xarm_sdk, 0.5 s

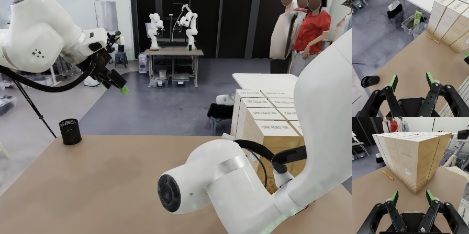R 385 -192 131, 68 -60 -41, -66 -75 0, 81. L 551 214 334, 50 -37 -78, -59 -81 0, 81. Camera -159 -14 580, 90 4 -43, 5 -100 0
right.set_servo_cartesian([385.3, -192.5, 130.8, 180.0, -65.5, -41.6])
right.set_gripper_position(850)
left.set_servo_cartesian([550.6, 214.4, 333.9, 179.9, -38.3, -36.2])
left.set_gripper_position(850)

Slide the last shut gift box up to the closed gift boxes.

finish()
